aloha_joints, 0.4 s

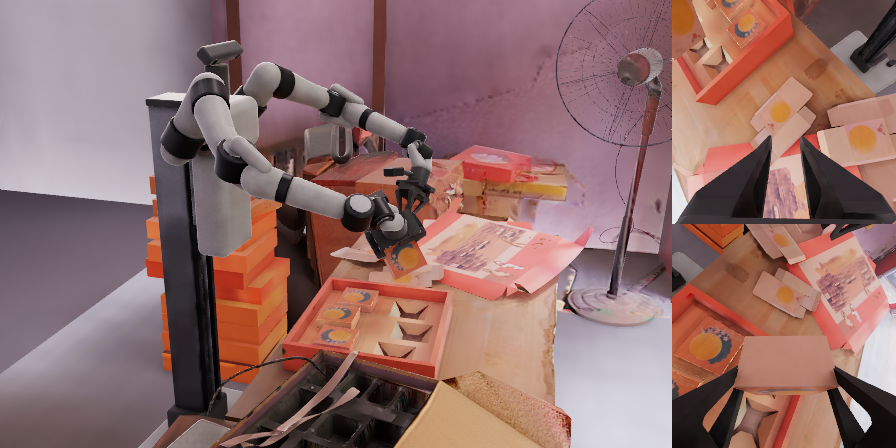R joints -55 39 -53 -63 11 -42 -69, 510 -121 190, -6 67 -74, 77 51 39, 80. L joints -48 54 -49 -84 9 -29 -75, 456 163 169, -15 -56 -82, -81 54 -22, 31. Camera 906 -1661 824, -32 88 -34, 94 34 0
[-0.843, 0.948, -0.860, -1.468, 0.152, -0.513, -1.308, 0.35, -0.966, 0.683, -0.925, -1.096, 0.188, -0.725, -1.207, 0.88]

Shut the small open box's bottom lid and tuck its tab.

[-0.851, 0.997, -0.884, -1.541, -0.059, -0.567, -1.182, 0.22, -1.005, 0.688, -0.962, -1.148, -0.044, -0.747, -1.070, 0.85]
